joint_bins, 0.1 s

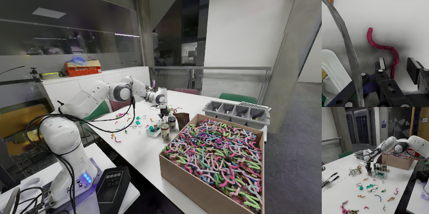R joints 4 60 -2 -66 3 126 103, 761 34 29, -1 -1 -100, 98 -18 0, 36. Camera 6 -647 641, 66 63 -41, 66 -74 -7

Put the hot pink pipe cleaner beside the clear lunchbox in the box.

128 129 128 129 128 129 128 106
